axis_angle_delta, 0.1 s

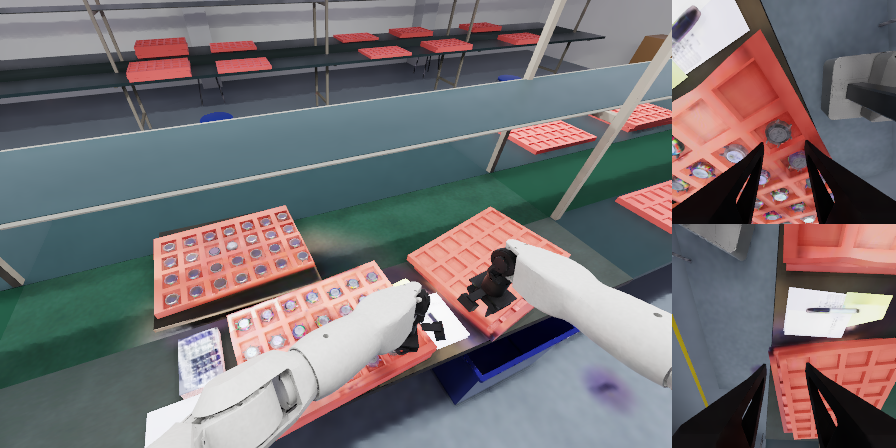R 628 -365 199, 0 0 -100, 89 45 0, 46. L 555 -132 128, -1 -1 -100, -99 10 1, 49. Base. Camera 157 60 948, 74 -1 -68, -1 -100 1

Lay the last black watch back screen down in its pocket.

right rotation: -0.10 0.70 -0.70 0.1; gripper: 4.6
left position: -0.1 1.0 2.0; rotation: 0.77 -0.49 -0.40 0.8; gripper: 4.8
base: 0.0 0.0 0.0
